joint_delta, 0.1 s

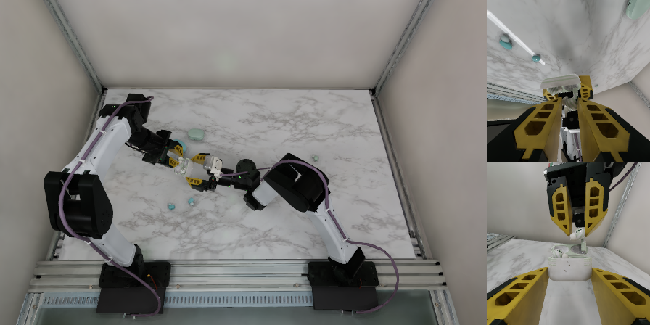R joints 49 134 58 81 -31 -9, 299 155 116, 20 98 8, 96 -21 20, 58. L joints -4 95 80 -69 32 -70, 308 186 167, 3 -55 -83, 89 -36 27, 20. Camera -164 1 956, 50 -1 -86, -1 -100 1

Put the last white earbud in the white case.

R497499499501499501489 L499500500500503496497
